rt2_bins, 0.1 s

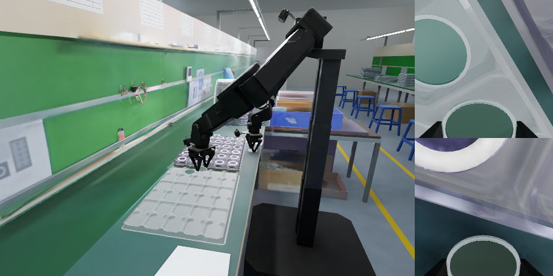R 198 -2 16, 1 1 -100, 37 -93 -1, 46. L 381 346 42, 1 1 -100, -50 -87 -1, 45. Camera 113 1248 472, 25 -92 -31, -97 -26 0

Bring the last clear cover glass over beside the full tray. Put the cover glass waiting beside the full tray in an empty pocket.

0 128 128 128 128 128 128 149 127 128 127 128 128 128 147
